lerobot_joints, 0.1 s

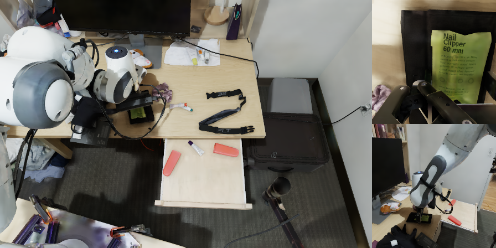R joints 5 44 -3 -110 4 154 -30, 601 22 13, -2 0 -100, -51 86 1, 67. Camera 136 -326 928, 43 11 -89, 25 -97 0
{"j1.pos": 5.3, "j2.pos": 43.7, "j3.pos": -3.1, "j4.pos": -110.4, "j5.pos": 4.2, "j6.pos": 154.3, "j7.pos": -30.3, "grip.pos": 77}

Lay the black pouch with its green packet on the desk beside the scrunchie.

{"j1.pos": 5.6, "j2.pos": 44.3, "j3.pos": -3.3, "j4.pos": -109.8, "j5.pos": 5.1, "j6.pos": 155.5, "j7.pos": -30.8, "grip.pos": 38}
